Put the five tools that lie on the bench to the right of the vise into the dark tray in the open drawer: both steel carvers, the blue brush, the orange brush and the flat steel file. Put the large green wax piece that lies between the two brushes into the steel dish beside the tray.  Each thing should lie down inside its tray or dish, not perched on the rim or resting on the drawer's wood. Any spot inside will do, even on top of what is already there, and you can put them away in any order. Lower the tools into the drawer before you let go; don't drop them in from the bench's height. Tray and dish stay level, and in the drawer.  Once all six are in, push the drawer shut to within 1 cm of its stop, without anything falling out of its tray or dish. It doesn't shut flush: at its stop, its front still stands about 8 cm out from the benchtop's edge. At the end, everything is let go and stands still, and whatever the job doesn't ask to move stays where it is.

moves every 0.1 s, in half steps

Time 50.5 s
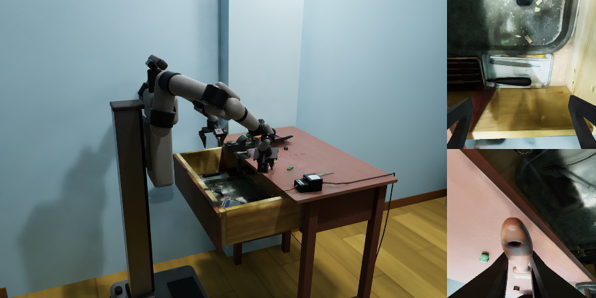C521 R547677649523589538405513527021e491581585 L488679731502600501406502465089e416593762

R351492490511480511490e431464451
R359484502513484510490e433470456
R372480514515488510490e439476463
R395478516516492509490e447484470
R425478515513494505490e459488479
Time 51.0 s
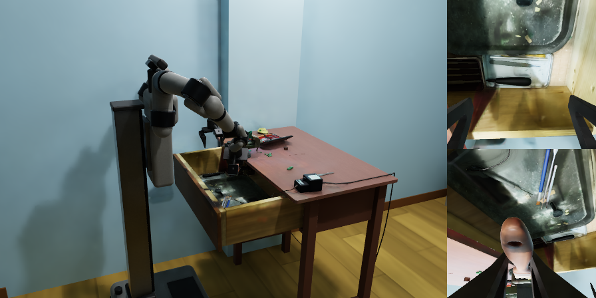C521 R514675649509587549401500516021e477575576 L488679731502600501406502465089e416593762

R458484513508496501490e475494488
R487490510e491498496
R498496506
R502496505
R500496504
R500496504
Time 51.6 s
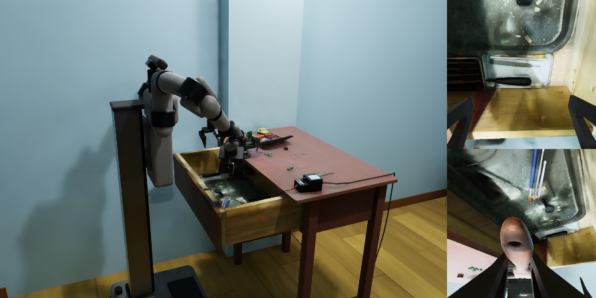C521 R510673650508586551401500515021e475574574 L488679731502600501406502465089e416593762

R500496504
hold
R500508504e509504504
R505536509497498501490e533516515
R507574516490494503490e567534531
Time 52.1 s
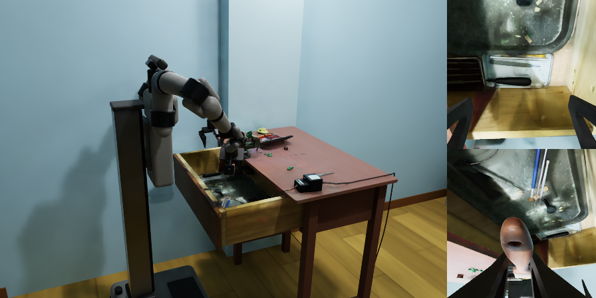C521 R511677651508586550401501515021e479577577 L488679731502600501406502465089e416593762

R501610530488490504490e592558550
R492630553492486503490e601582564
R473646573497484503490e599606576
R456646594501486503490e585624583
R438636613505486504490e564630588
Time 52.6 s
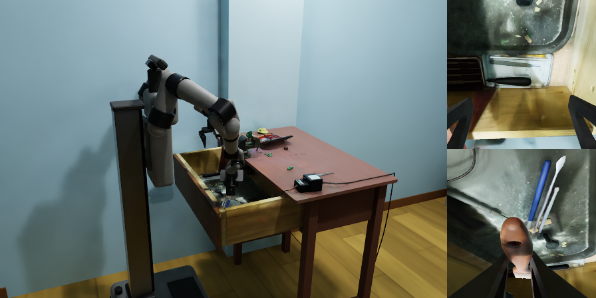C521 R509711666504589546400502505021e500598592 L488679731502600501406502465089e416593762

R427618619509488504490e543628586
R423594613511492504490e523614578
R432566596509494504490e508588561
R455536564507498503490e502554539
R480514529e500524517
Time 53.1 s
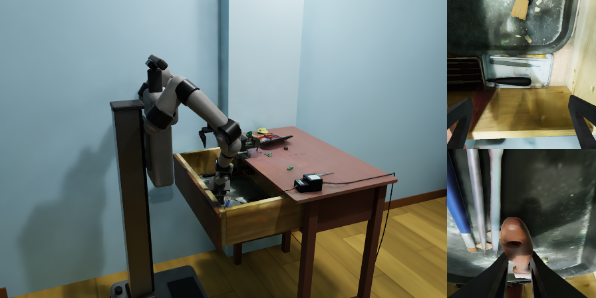C521 R495728687500585552400500500021e505620607 L488679731502600501406502465089e416593762

R497504507
R504502501
hold
hold
hold
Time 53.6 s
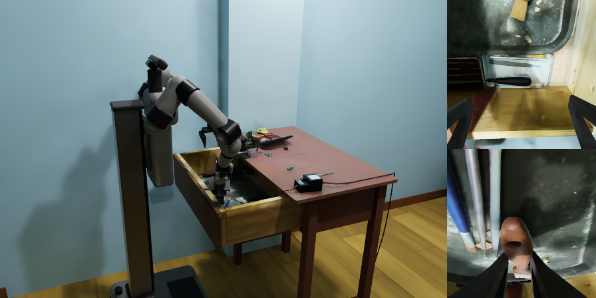C521 R496728688500585552400500500021e505620608 L488679731502600501406502465089e416593762

hold
R500500500498500499514
R500500500498500499512
R498500499500500500510
hold
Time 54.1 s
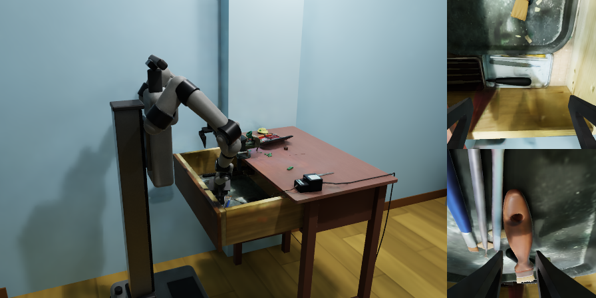C521 R496729688501585552400501500031e505620608 L488679731502600501406502465089e416593762

hold
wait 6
R515490500498504499500e501492496
R549464496493514501500e503474486
R590422491490524503500e505448472
R620380485488530502500e504424458
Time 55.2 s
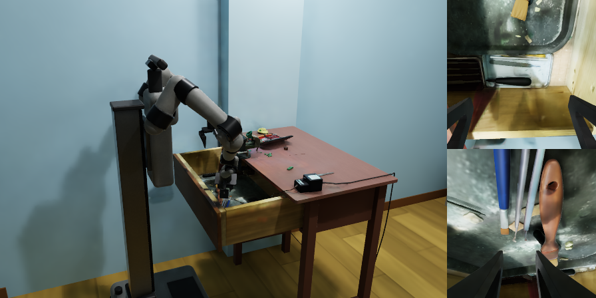C521 R507718687505588547401499513031e505614604 L488679731502600501406502465089e416593762

R617352478488532504500e496412451
R592338474491526505500e488412450
R564342474494518504500e482418454
R538368474496512505500e481434462
R516416481499506504500e485458477
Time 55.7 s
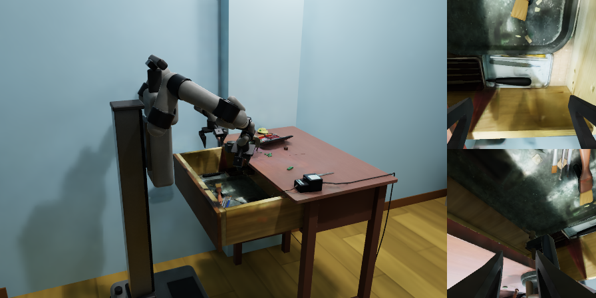C521 R527681683512591541405498531031e503595594 L488679731502600501406502465089e416593762

R503468488e493482491
R494498493
R492500499
R494500500
R494500500
R494500500
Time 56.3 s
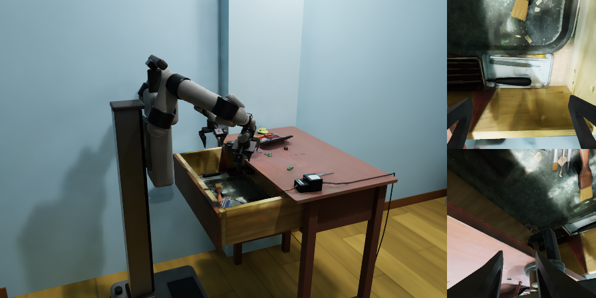C521 R527679682511591540405498532031e502593593 L488679731502600501406502465089e416593762

R496500500
hold
hold
hold
R509500499498500499500e501500503
R538500498497506497500e506504507
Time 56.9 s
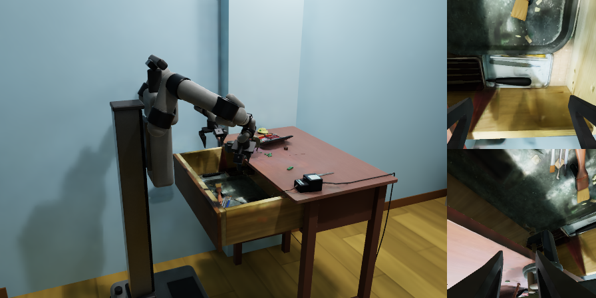C521 R527679681510591539405497532031e502594593 L488679731502600501406502465089e416593762

R579498495499516491500e510508513
R619492494499524487500e512510518
R640492485499530487500e516514524
R651488478499534487500e519518529
R654488465500538489500e519520529
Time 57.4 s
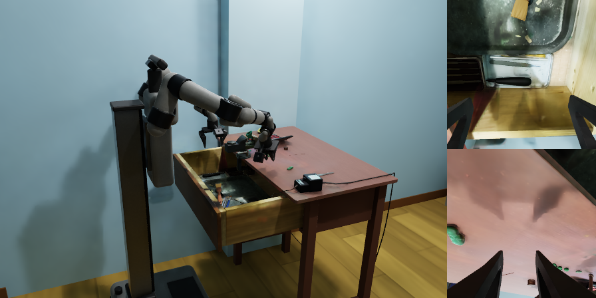C521 R560676677529590534416506554031e506596598 L488679731502600501406502465089e416593762

R651490455501542492500e519522533
R639492443501544496500e517522533
R622496437503544499500e517522533
R600506432504544501500e513522531
R577516432502542505500e512520529
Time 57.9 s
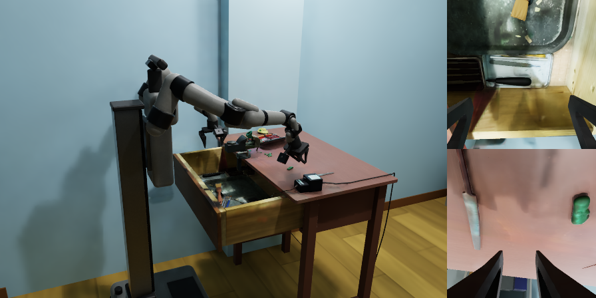C521 R592674660541588522444506582031e510601606 L488679731502600501406502465089e416593762

R555520438503536508500e511520526
R537520450503530508500e508516523
R524520462504522506500e506512517
R511516477502514505500e504508512
R505508493e502506505
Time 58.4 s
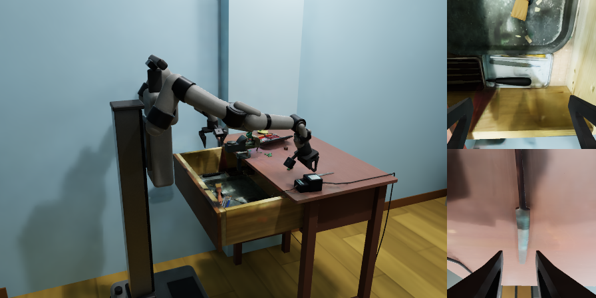C521 R600678650540590516462500592031e511604610 L488679731502600501406502465089e416593762

hold
hold
hold
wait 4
R498512499
R497524503
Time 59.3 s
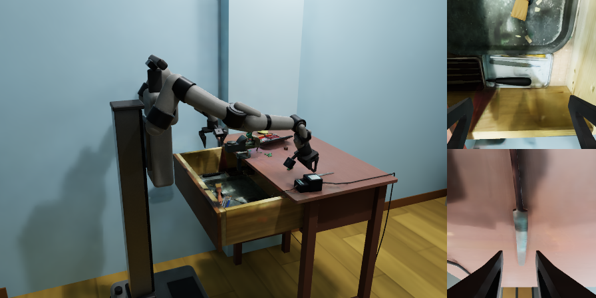C521 R600678650540590516462500593031e511604610 L488679731502600501406502465089e416593762

R497524503
R501518503
R504514501
R502516501
R502516501
